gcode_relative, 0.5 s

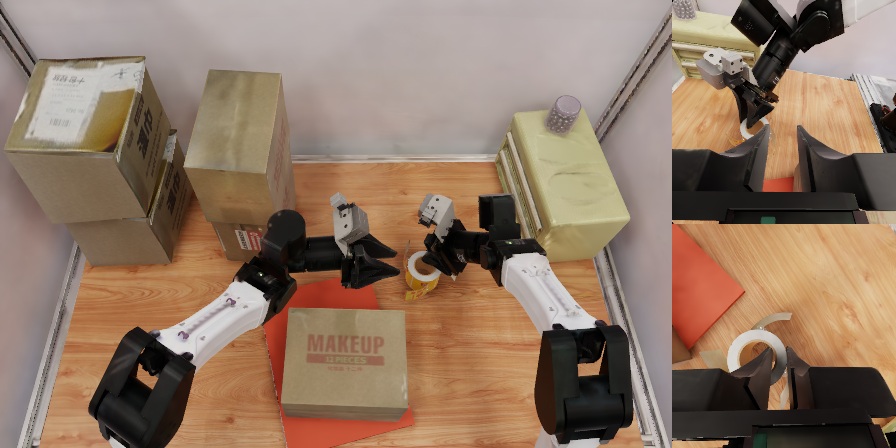R 457 -180 90, 41 66 -63, 85 -52 1, 17. L 377 -92 226, 11 -99 -3, -98 -11 14, 30. Camera -6 -5 1027, 49 1 -87, 0 -100 -1

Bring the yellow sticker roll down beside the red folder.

T1 G91 G1 X-3.5 Y-0.3 Z-12.0 A0.0 B0.7 C0.0 S0.0
T2 G91 G1 X0.0 Y0.0 Z0.0 A0.0 B0.0 C0.0 S29.8
